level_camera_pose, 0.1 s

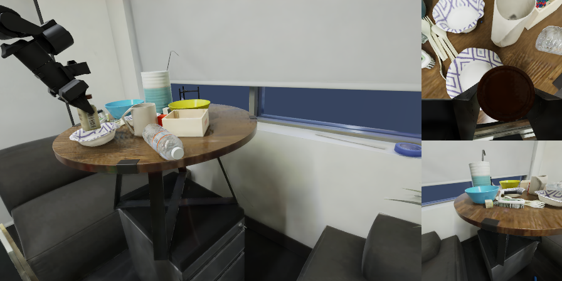R -368 115 593, 35 87 35, 72 0 -70, 41. Camera 230, -2 36 93, 100 5 0
R408529398535587535572500430041

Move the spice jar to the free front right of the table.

R418530387535587534570500429000
